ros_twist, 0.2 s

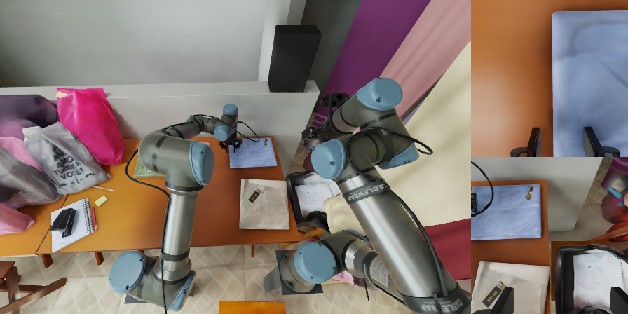R 371 -364 409, 43 0 -90, -1 -100 -1, 88. L 653 -41 33, 0 0 -100, 3 -100 0, 42. Camera -101 -34 919, 62 -3 -78, -4 -100 0

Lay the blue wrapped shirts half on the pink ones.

right_twist: {linear: {x: 0.000, y: 0.000, z: 0.000}, angular: {x: 0.00, y: 0.00, z: 0.00}}
right_gripper: {position: 0.088}
left_twist: {linear: {x: -0.001, y: -0.001, z: 0.007}, angular: {x: 0.00, y: 0.00, z: 0.00}}
left_gripper: {position: 0.042}
